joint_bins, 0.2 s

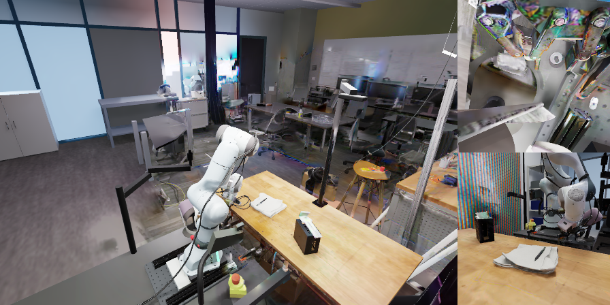R joints 4 28 31 -145 -2 130 19, 166 205 -2, -63 -20 -75, 33 -95 -3, 43. Camera -402 -784 1000, 51 76 -40, 83 -56 0

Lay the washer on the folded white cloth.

129 130 127 129 126 128 128 123
